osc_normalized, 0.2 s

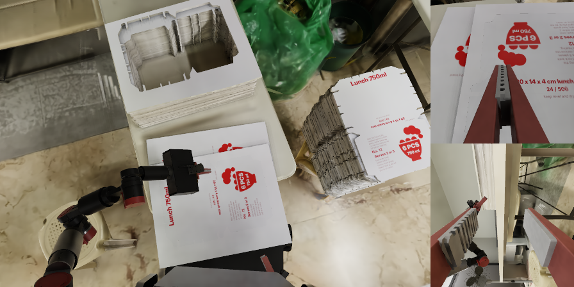R 92 -133 21, 89 46 0, 0 -1 -100, 44. L 375 81 108, 18 -68 -71, -97 -26 0, 0. Camera 199 17 1141, 26 4 -97, 6 -100 -2

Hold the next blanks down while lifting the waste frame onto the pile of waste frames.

[0.250, 0.146, 0.013, 0.003, -0.004, -0.003, -0.23, 0.000, 0.000, 0.000, 0.000, 0.000, 0.000, 1.00]
